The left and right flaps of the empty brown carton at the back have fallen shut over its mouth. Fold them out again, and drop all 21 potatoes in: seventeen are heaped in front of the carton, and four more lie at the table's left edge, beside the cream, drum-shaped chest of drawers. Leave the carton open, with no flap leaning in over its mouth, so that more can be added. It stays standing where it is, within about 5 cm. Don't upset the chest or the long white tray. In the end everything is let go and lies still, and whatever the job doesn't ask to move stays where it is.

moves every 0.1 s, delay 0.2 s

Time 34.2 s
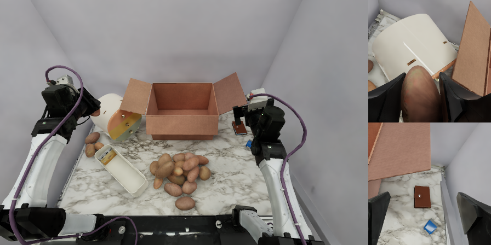C552 R571625365502514599596472502092 L400622374481535592591471530045

R471528475486497519500 L536485512501501507490
R470531474484497519500 L535490510500501507490
R470533474483498519500 L532494509499500507490
R469536474482499519500 L524497506499500507490
R468537474481501518500 L517498505499499506490
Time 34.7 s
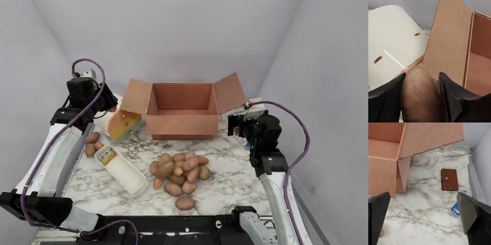C552 R561631354493526596599491509092 L418622379487539591594477523045

R470538477480503516500 L511495504500499505490
R471538478480505514500 L508492503502498505490
R472539480481506512500 L509490503503499505490
R472540481482507510500 L510491503503500505490
R473538481484507508500 L511490505503500505490
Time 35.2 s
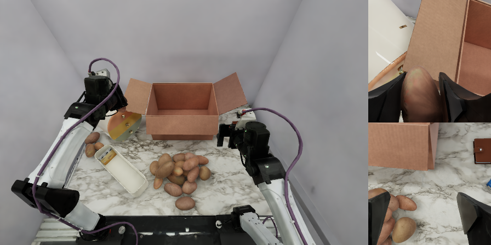C552 R548642344485542589599511511092 L426626381488544589596482522045

R474535482486507508500 L510491506503500505490
R475533482487507507500 L510491505503500505490
R475532481488507507500 L510492504503501505490
R474530480489506506500 L510491505503501505490
R474531480490506505500 L510491505503501505490
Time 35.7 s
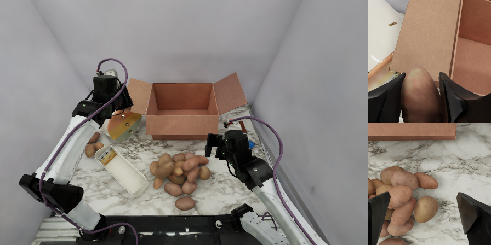C552 R536655335481556581597522507092 L431628383490546588597484520045

R478528481492506505500 L507489504504500504490
R481526483493506504500 L502489502504499504490
R487521488494506503500 L498487501504499504490
R490515491496505502500 L497486501505498503490
R492513494496505501500 L497486502505498503490
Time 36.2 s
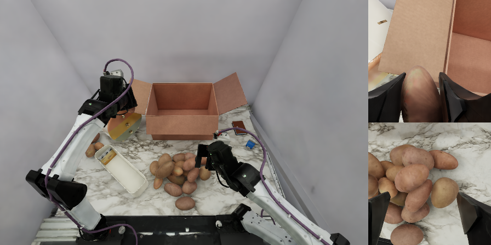C552 R526665326478563574596528505092 L435629384491547588598486517045

R493513493497504501500 L497487502505498503490
R493514493496504500500 L498487502505499503490
R494515493496504500500 L499488502504500502490
R496510496497504499500 L500489502504500500490
R496511497497503499500 L501491502504500499490
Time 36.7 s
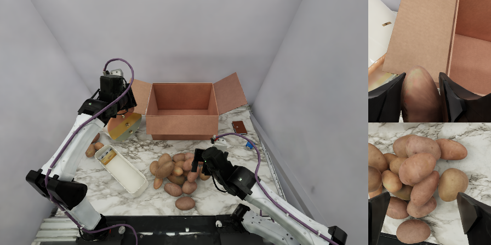C552 R522669322477565573595532503092 L434628384489546588598489518045

R497511497498503498500 L501494501
R496513496497503498500 L501497500
R495513496497503498500
R496512497497503499500 L500501498
R496513497497503498500 L500501498
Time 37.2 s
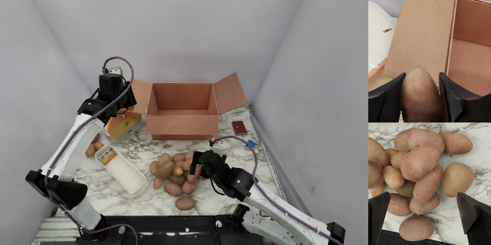C552 R520671320476566571594533501092 L435625385489543590598488518045

R498512498498503498500 L500502497
R498509500498503498500 L500502497
R500507502499503497500 L500502497
R500506502499503497500 L500500497
R500506502499502497500 L500499498
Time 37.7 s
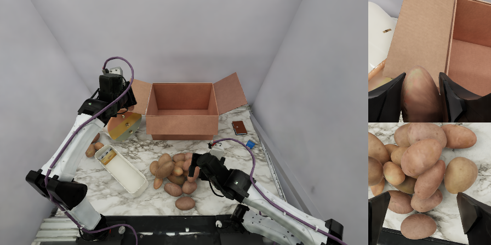C552 R519673318476567570594534500092 L435626385489543590598488518045

R499505502499502497500 L500498498
R500504502
R500502501
hold
L501502500
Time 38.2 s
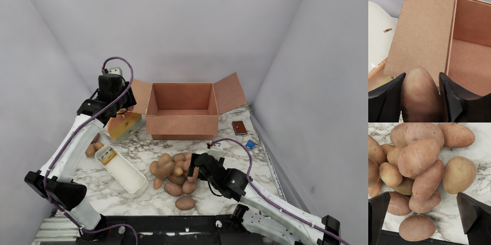C552 R519675319479568570595532498092 L434625384489543590598488518045

L501502500
hold
L500502500
hold
R499498500 L501502500
hold
R499498501
R498500500498502499478 L509494503502501500490
R496502500496504498478 L517487507505503500490
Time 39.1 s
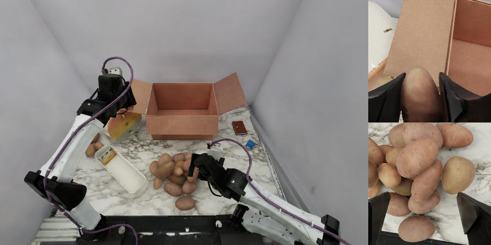C552 R519675319479568570595531498092 L434625384489543590598488518045

R494505499494508495485 L526476510510505500490
R493507499493511493500 L531465514514506500490
R496505499495510494500 L523467516513504500490
R497508499495513492500 L525471520512505502490
R498511499496515490500 L527478522509506504490
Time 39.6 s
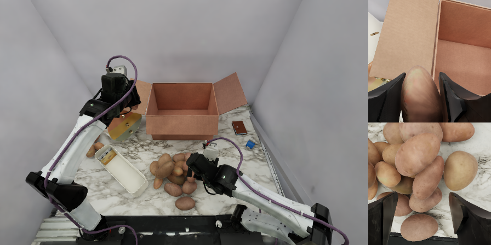C552 R516677318487574566596525491071 L442620384495538593598486511045

R494517501497516488500 L532484527508508506490
R494524502498517487500 L537487530508509506490
R498530504500514490500 L535493535508510504490
R500531506502511493500 L532497538509509502490
R503530507503507497500 L529500541510509500490
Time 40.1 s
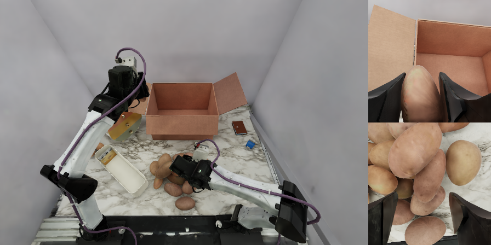C552 R512685317506579561597510477071 L454613390503528596599488501045

R503531507503505498500 L528501543512509498490
R505531505502503498500 L528503542512509497490
R505527505502502499500 L526505541512508497490
R505521505 L524511536510507499490
R506516505 L522516532508505501490
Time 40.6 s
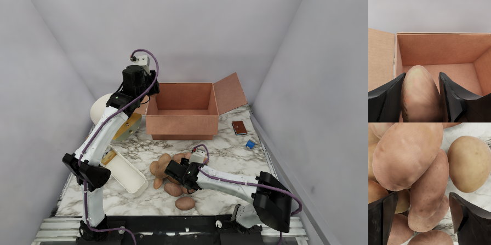C552 R511695318513578561595507471071 L464617403513522597599488490045

R506513504 L518522525505502504490
R506512503 L515529521503500506490
R506511503501501498460 L513533516501499508490
R506510503501501498460 L513537513499498508490
R504507503501501499460 L509536512498497508490
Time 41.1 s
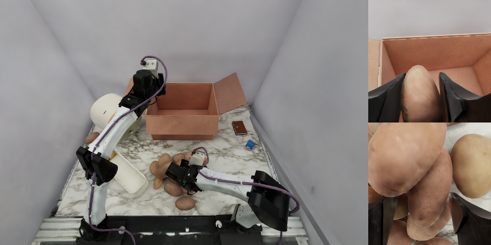C552 R511699319513577562595507471065 L470626410517519597598490485045

R499505504501501501460 L505533512498496507490
R500496502502502501460 L497524508498496505540
R501486501503503501460 L492515504497496504540
R504476499505506500490 L485507495494496502540
R507466497508507499490 L478502486491495502513
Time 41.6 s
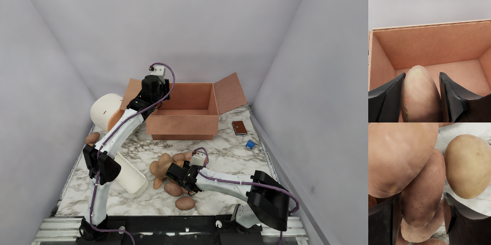C552 R512699318515577562595505470052 L474634411516523596599496485063

R509455499509508498490 L470502479488494502508
R514447502509508497490 L465497473488493502505
R516450505508507497490 L464494475490493501500
R515452513504504497490 L462500477490492502500
R515456520501501498490 L463509479489492503500
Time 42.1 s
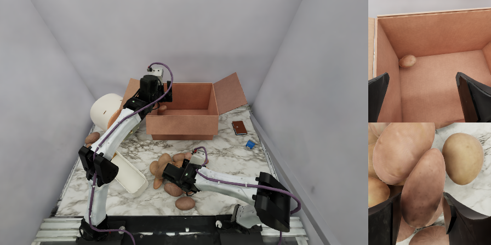C552 R511689317518575564593507465052 L470634406513531594599496487092

R512457525498499498490 L466518479488492504500
R512459530497496499490 L463519477488492504500
R509462528496492500490 L460514474489491503500
R507473519495491499490 L465508478492492503500
R506473520496490500490 L466502479494492502500
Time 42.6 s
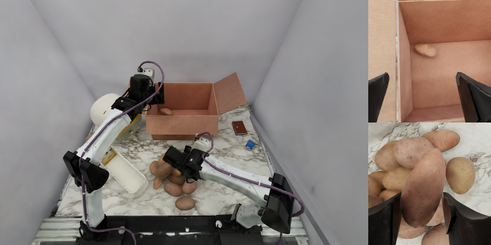C552 R512673326519573565592510462052 L460634398508540592600497492092

R504471522497490500490 L468501480495492502500
R504466527498489501490 L467506479494492502500
R505464531499490500490 L465508479494491502500
R506466530499490499490 L465508478494491502500
R505467529499490499490 L465508477495491503500
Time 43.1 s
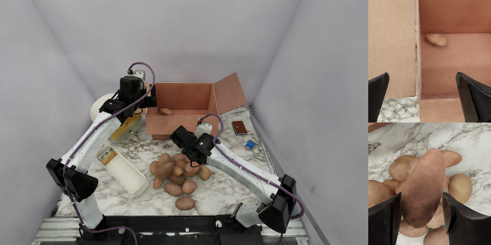C552 R514662336512575565594512468052 L451632390503543590600498498092

R504477520499491499490 L472508483495493503500
R505476520498491498490 L470510481495492503500
R505474521498492498490 L467511479495491502500
R504476520498493498490 L468514481494492502500
R505478519499494499490 L464512479494491502500
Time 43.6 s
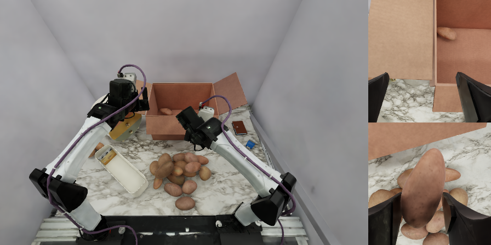C552 R516651347508575566596512475052 L443632383498545589600499503092

R506483513497494498490 L462511477495490502500
R504485513497495498490 L458519472493490502500
R504487514498496499490 L455521470492489502500
R504491512498496499490 L455521472492489501500
R504491511499496499490 L456524474491489501500
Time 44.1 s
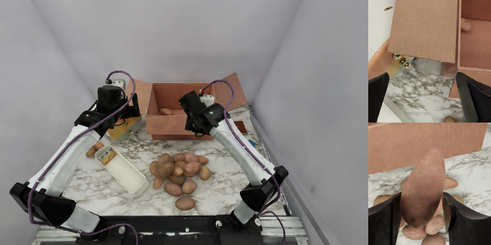C552 R517643355507575566597510478052 L432634374491548587599499510092

R503490513500496500490 L457528475490489500500
R502490514500496500490 L458531475489490499500
R502491515500496500490 L459533476489490498500
R501492516501495500490 L460533477489491497500
R502493516501495500490 L461533478489491496500
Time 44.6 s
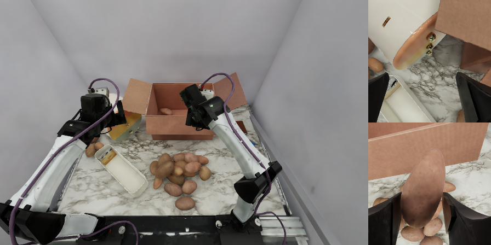C552 R517641359507576565598508480052 L416639365481552583597500523092

R501494516501495500490 L462533480489491495500
R501493513502496501490 L462534480488491493500
R501494508501497501490 L463535481488491492500
R501495504501497501490 L464537482488490492500
R500494504501498502490 L466539482488490491500
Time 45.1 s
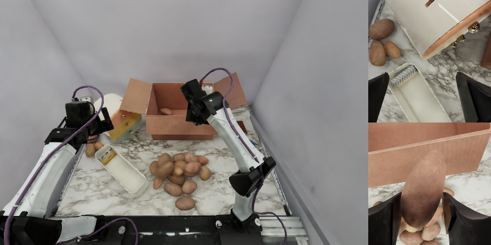C552 R518640364507576565598507482052 L399646358473559576594498535092

R500495504501498502490 L467540484489489491500
R500494504502498502490 L467540487489489491500
R501495504 L467543493489488492500
R500496503 L468545499489487493500
R499496503 L469551506489487493500
